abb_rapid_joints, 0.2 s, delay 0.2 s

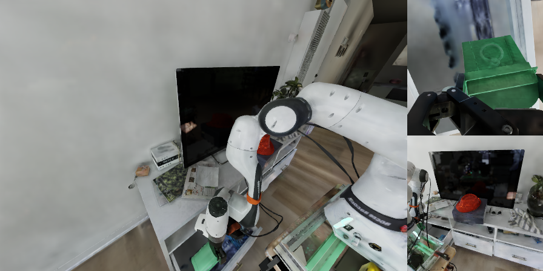R joints 31 74 17 -105 -81 164 30, 401 -205 363, -1 7 -100, 4 100 7, 81. Camera 579 -36 1157, -40 -75 -53, -89 45 4
MoveAbsJ [30.9,74.2,17.4,-105.3,-80.8,164.1,29.6], vmax, fine, tool0;
g_MoveTo 81.1;

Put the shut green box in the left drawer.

MoveAbsJ [32.4,88.1,15.5,-91.1,-78.4,161.0,24.8], vmax, fine, tool0;
g_MoveTo 40.9;
